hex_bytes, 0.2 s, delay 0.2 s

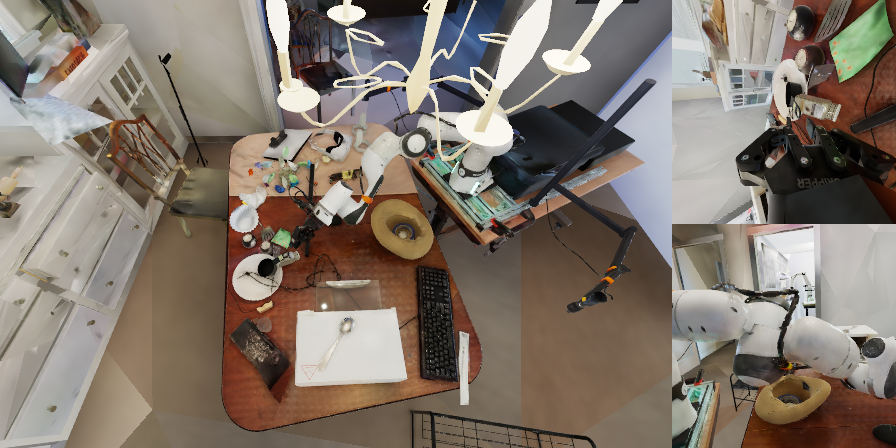R -182 1068 587, -67 50 -55, 39 87 31, 32. Camera 1195, 0 84 55, 100 0 0

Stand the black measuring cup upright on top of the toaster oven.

800808800800800800A46
